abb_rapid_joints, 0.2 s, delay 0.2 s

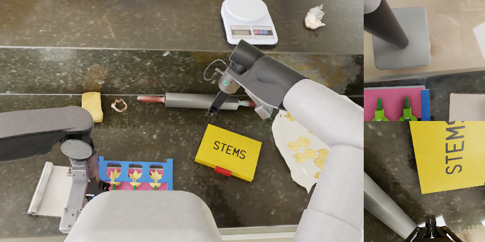R joints 111 30 -126 -64 -118 -49 -59, 536 -179 93, 5 22 -97, -85 52 8, 0. L joints -125 42 133 -118 -10 -32 -66, 277 155 63, -14 1 -99, 5 100 0, 15. Camera -7 11 846, 56 -11 -82, -6 -99 9
T_ROB_R: MoveAbsJ [110.7,30.3,-125.8,-64.0,-117.8,-49.3,-59.2], vmax, fine, tool0;
T_ROB_R: g_MoveTo 0.0;
T_ROB_L: MoveAbsJ [-125.4,42.4,132.6,-118.2,-10.5,-31.7,-65.7], vmax, fine, tool0;
T_ROB_L: g_MoveTo 14.8;

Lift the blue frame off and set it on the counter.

T_ROB_R: MoveAbsJ [110.5,31.9,-124.1,-66.1,-114.2,-54.5,-55.7], vmax, fine, tool0;
T_ROB_L: MoveAbsJ [-123.1,39.1,132.0,-111.2,-10.8,-35.4,-65.2], vmax, fine, tool0;
T_ROB_L: g_MoveTo 0.0;
